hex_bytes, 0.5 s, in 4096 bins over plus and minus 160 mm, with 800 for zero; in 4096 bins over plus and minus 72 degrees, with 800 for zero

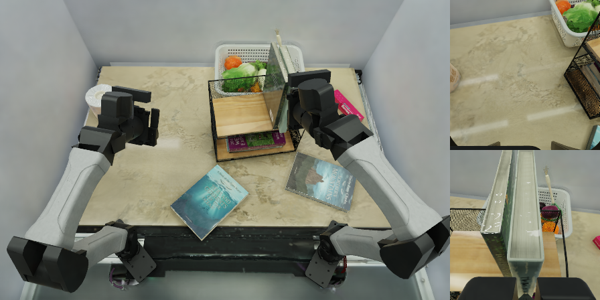R 189 654 476, -12 54 83, 99 -1 15, 0. L -227 718 450, 16 69 71, 98 0 -22, 61. Camera 939, 0 87 49, 100 -1 0

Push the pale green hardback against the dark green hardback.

7D58027D48068077FCFFF8008008008008008002F3
